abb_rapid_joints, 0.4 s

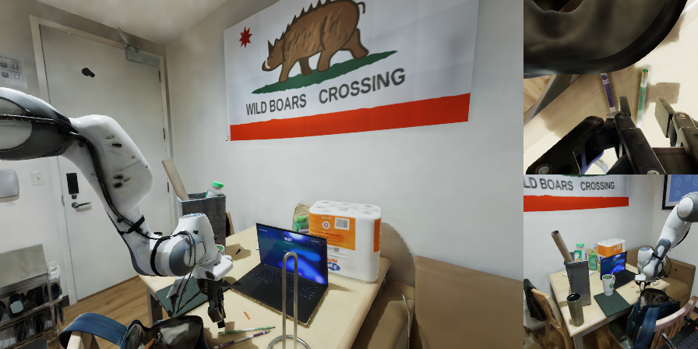R joints -19 30 5 -126 -34 164 58, 569 -123 61, 15 -14 -98, 68 74 0, 31. Camera 211 -619 582, 75 66 -12, 66 -75 -2
MoveAbsJ [-19.0,29.6,5.2,-125.8,-33.5,163.6,57.8], vmax, fine, tool0;
g_MoveTo 30.8;

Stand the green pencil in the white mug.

MoveAbsJ [-18.0,31.2,4.4,-124.1,-32.0,163.6,56.4], vmax, fine, tool0;
g_MoveTo 30.4;
